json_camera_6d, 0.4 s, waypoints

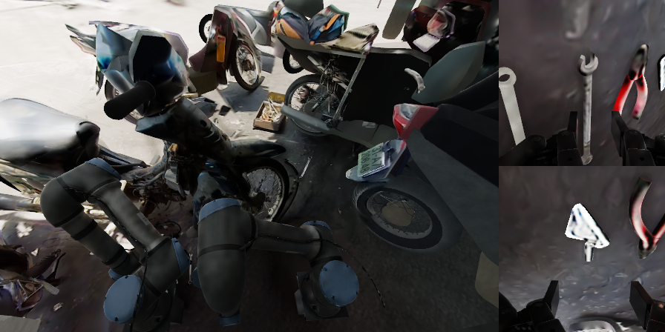R -194 491 1069, -1 18 98, -100 2 -1, 67. L -347 547 1095, 60 68 42, 80 -49 -35, 33. Camera 1212, 0 -66 -75
{"right": {"position": [-0.194, 0.491, 1.069], "rotation": [0.020, 0.983, -0.181, -1.000, 0.018, -0.013], "gripper": 0.067}, "left": {"position": [-0.347, 0.547, 1.095], "rotation": [0.031, -0.546, 0.837, 0.803, -0.485, -0.346], "gripper": 0.033}}

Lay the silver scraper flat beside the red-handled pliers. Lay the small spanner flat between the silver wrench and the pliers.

{"right": {"position": [-0.194, 0.490, 1.068], "rotation": [0.020, 0.983, -0.181, -1.000, 0.018, -0.013], "gripper": 0.066}, "left": {"position": [-0.345, 0.546, 1.086], "rotation": [0.030, -0.528, 0.849, 0.789, -0.509, -0.344], "gripper": 0.033}}
